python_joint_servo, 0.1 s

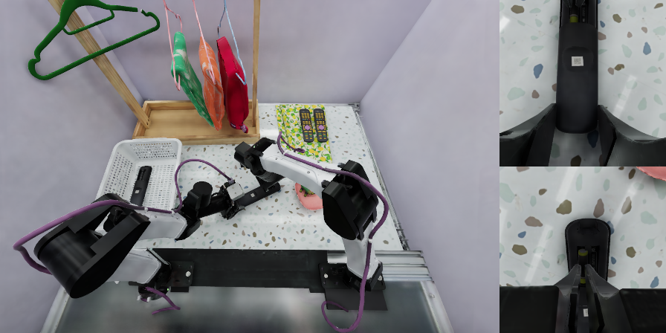R joints 45 127 101 -73 27 111, 308 -50 43, 20 -41 -89, -90 -44 0, 4. L joints -33 94 17 47 26 13, 242 65 21, 41 -80 -45, -88 -47 4, 46. Camera 29 26 703, 47 0 -88, 1 -100 0
right.servo_j([0.793, 2.217, 1.757, -1.278, 0.464, 1.938])
right.gripper.move(0.004)
left.servo_j([-0.574, 1.640, 0.290, 0.822, 0.453, 0.225])
left.gripper.move(0.046)

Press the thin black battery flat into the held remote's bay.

right.servo_j([0.781, 2.181, 1.726, -1.262, 0.498, 1.910])
right.gripper.move(0.003)
left.gripper.move(0.000)
